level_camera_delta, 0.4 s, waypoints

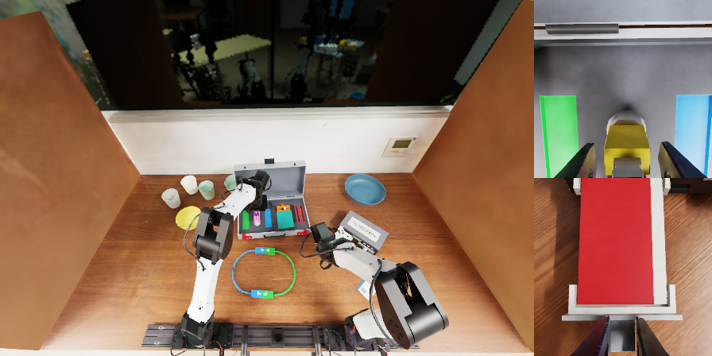R 261 831 355, 39 83 40, 73 -2 -68, 14. L -67 811 552, -2 96 28, 100 0 7, 37. Camera 878, -2 74 68, 100 2 0

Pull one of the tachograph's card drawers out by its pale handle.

R490509488496499506558 L500500500
